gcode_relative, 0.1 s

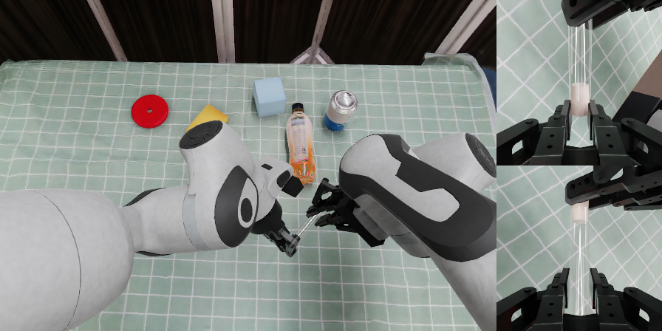R 421 -143 124, -9 49 -86, 56 74 36, 19. L 355 -79 119, -32 -47 -82, -50 -66 57, 15. Camera 244 -5 843, 36 2 -93, 8 -100 1

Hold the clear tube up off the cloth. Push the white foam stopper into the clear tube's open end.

T1 G91 G1 X0.0 Y0.0 Z0.0 A0.0 B0.0 C0.0 S0.0
T2 G91 G1 X-1.5 Y1.3 Z0.3 A0.0 B0.0 C0.0 S0.2
